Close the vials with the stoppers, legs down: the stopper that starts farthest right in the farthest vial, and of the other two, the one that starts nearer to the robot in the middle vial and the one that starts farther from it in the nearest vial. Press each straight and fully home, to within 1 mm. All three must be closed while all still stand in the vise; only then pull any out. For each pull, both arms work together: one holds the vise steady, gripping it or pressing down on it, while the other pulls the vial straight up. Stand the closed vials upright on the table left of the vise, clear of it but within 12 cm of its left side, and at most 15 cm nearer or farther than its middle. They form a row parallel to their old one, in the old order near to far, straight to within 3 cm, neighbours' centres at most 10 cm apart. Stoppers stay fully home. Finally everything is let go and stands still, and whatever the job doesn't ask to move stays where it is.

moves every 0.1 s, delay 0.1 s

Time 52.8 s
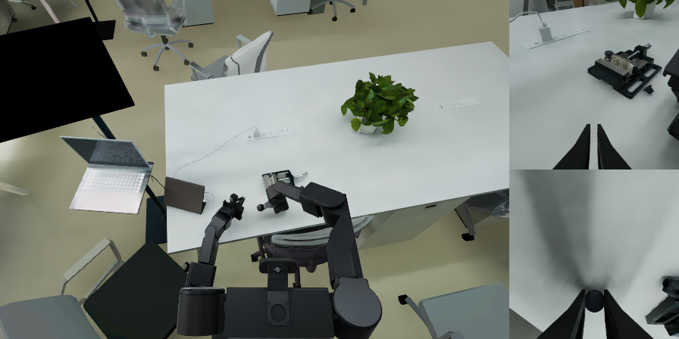C557 R531812395533594507479500598017e566721358 L483794401553530579583500444007e430787291

hold
hold
R500496500500500500506
R500492500
R500488500
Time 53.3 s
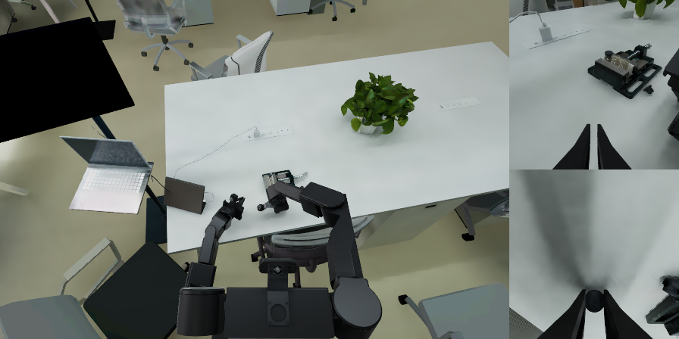C557 R531812395534594507479500598017e566721358 L483794401553530579583500444007e430787291

R498484501
R500486503
R503488507
R503491506e503489502
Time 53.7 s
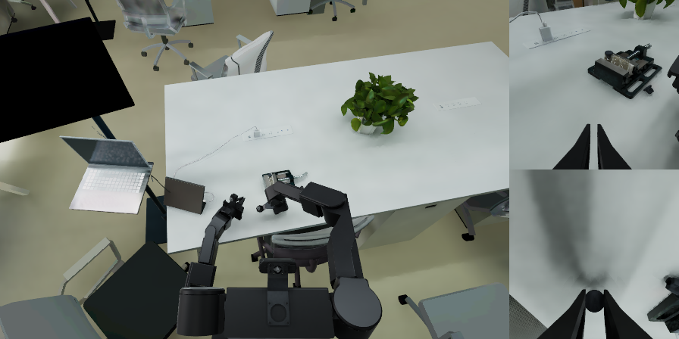C557 R531810393534594506478502597017e567720358 L483794401553530579583500444007e430787291

R502492505e502490502
R503491506
R501492505
R501494503
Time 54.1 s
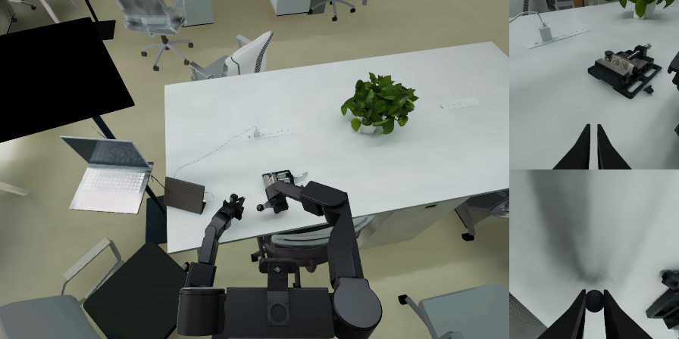C557 R531809394534594506478501598017e567719358 L483794401553530579583500444007e430787291

R502496503
R501498501
hold
hold
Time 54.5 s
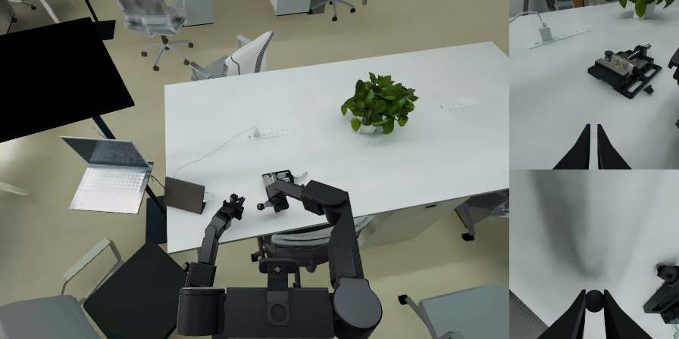C557 R531808394533594507478500598017e568718358 L483794401553530579583500444007e430787291

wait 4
R500491501505504503500
R500482502509508506500
R498480504509509509500
R492484508510510510500
R488489509510510510500e510494499
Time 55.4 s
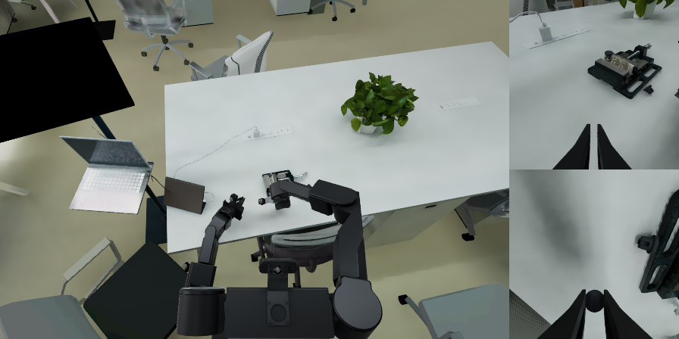C557 R532802397528595515493487599017e576715358 L483794401553530579583500444007e430787291

R489492510510510511500e509495499
R494492512510510509500
R496496512509511509500
R493497512508511512500
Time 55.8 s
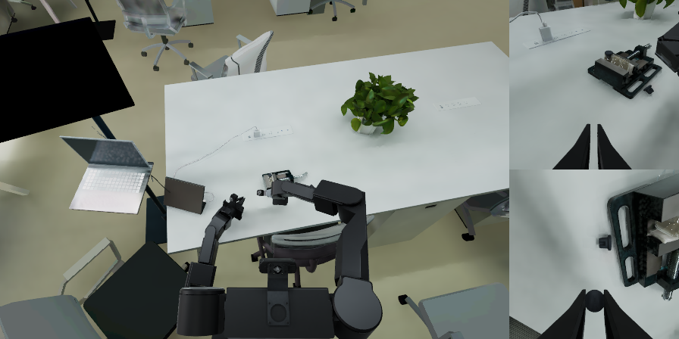C557 R529798403518595527512471595017e580714357 L483794401553530579583500444007e430787291

R490498510507510513500
R492502507506511512500
R493503507506511512500
R492501508506510513500
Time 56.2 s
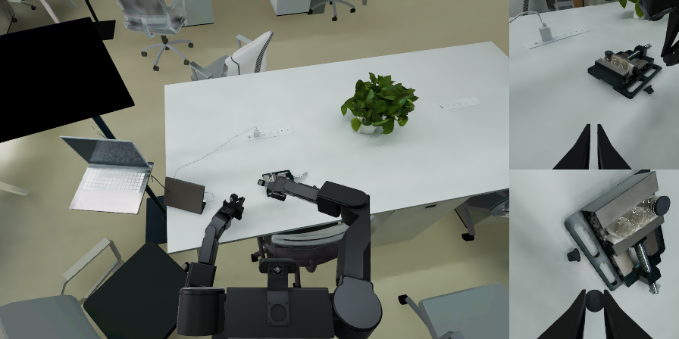C557 R526794410507592537534463586017e584716356 L483794401553530579583500444007e430787291

R492501509505511513500
R493501509505511514500
R492502509505510514500
R495502509504511514500
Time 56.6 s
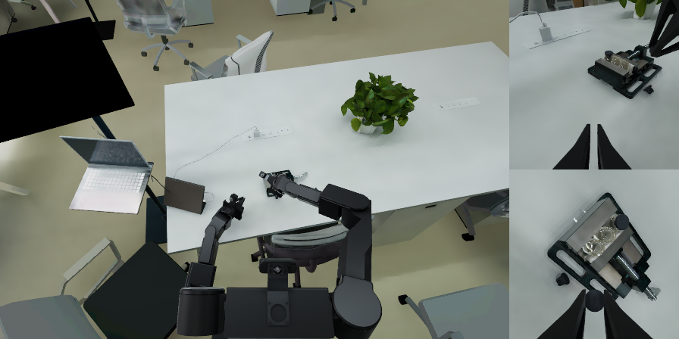C557 R523792416496588547554462575017e586720354 L483794401553530579583500444007e430787291

R494502510503511515500
R493501510503510516500
R495502511503511515500
R498504512502511515500
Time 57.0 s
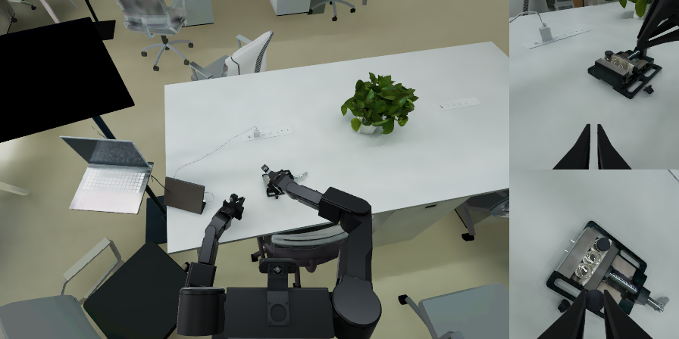C557 R520788421484582555571470564017e588726353 L483794401553530579583500444007e430787291

R497504513501511516500
R497504513501511516500
R496504513501510516500
R495507506499506510500
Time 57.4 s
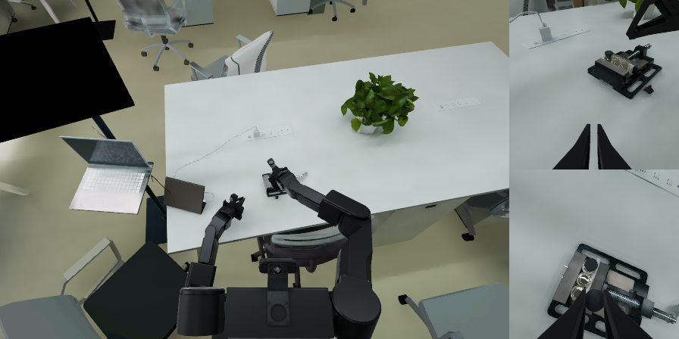C557 R519786428475574562584485552017e589731351 L483794401553530579583500444007e430787291

R494513503499506510500
R493515503500507512500
R496519500498506510500
R496519498498503505500
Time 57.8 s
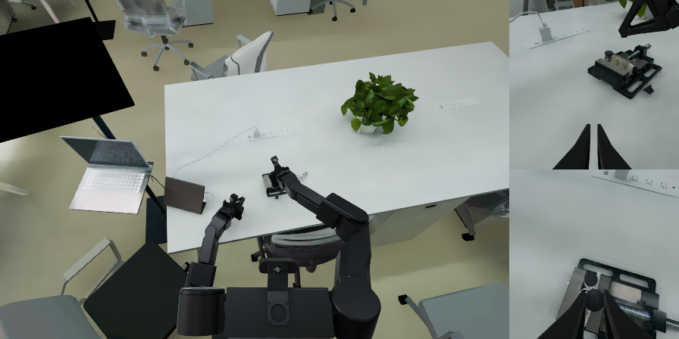C557 R518787430469568566589497545017e589736349 L483794401553530579583500444007e430787291

R496515499500501502500
R495514498
R495517497499500501500
R495517497500500501500
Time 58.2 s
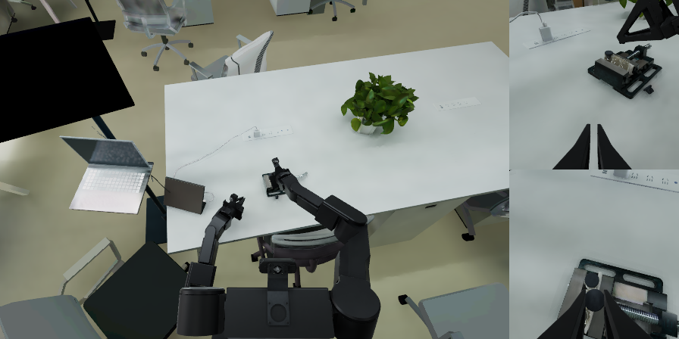C557 R518789431468566568590500543017e588738348 L483794401553530579583500444007e430787291

R497515497
R496512496
R496509497
R496508497
